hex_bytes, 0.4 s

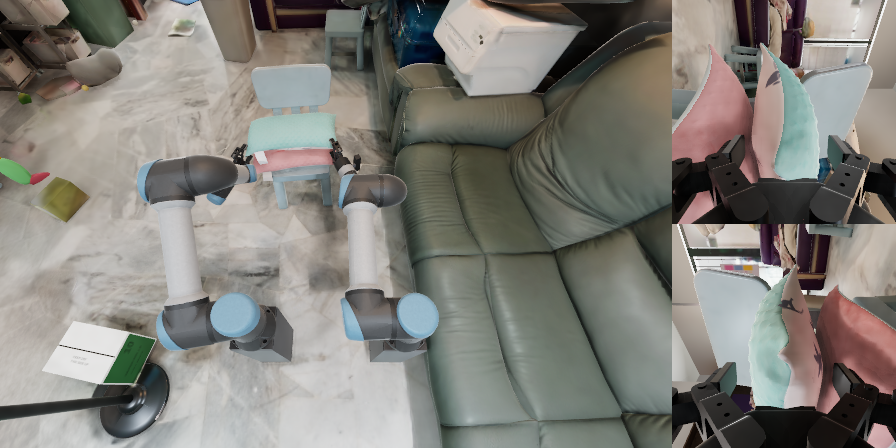R -24 1069 1028, -42 -3 91, 0 100 3, 85. L -429 1081 1007, 39 -6 92, -3 -100 -5, 74. Camera 1494, 0 87 49, 100 0 0

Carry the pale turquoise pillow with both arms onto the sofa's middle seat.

8288028668008008000058057FE86C800800800212
